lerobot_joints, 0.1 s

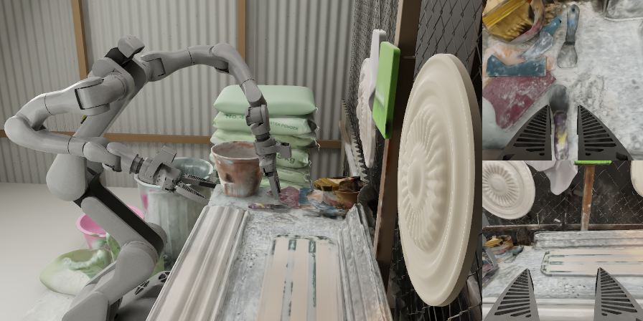R joints -128 3 8 -164 6 -17 5, 343 -258 217, 94 -1 -35, -1 -100 -1, 118. L joints -54 21 129 -90 -163 21 50, 558 76 80, 24 5 -97, -7 -100 -6, 50. Camera 608 -1699 865, -10 93 -34, 99 11 0
{"right_j1.pos": -128.0, "right_j2.pos": 3.5, "right_j3.pos": 7.7, "right_j4.pos": -164.0, "right_j5.pos": 5.7, "right_j6.pos": -16.5, "right_j7.pos": 4.9, "right_grip.pos": 99, "left_j1.pos": -54.1, "left_j2.pos": 21.4, "left_j3.pos": 128.8, "left_j4.pos": -89.6, "left_j5.pos": -162.7, "left_j6.pos": 20.8, "left_j7.pos": 50.5, "left_grip.pos": 41}

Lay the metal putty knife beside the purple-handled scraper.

{"right_j1.pos": -128.0, "right_j2.pos": 3.5, "right_j3.pos": 7.7, "right_j4.pos": -164.0, "right_j5.pos": 5.7, "right_j6.pos": -16.5, "right_j7.pos": 4.9, "right_grip.pos": 99, "left_j1.pos": -53.8, "left_j2.pos": 21.4, "left_j3.pos": 128.9, "left_j4.pos": -89.3, "left_j5.pos": -160.6, "left_j6.pos": 19.8, "left_j7.pos": 49.1, "left_grip.pos": 43}
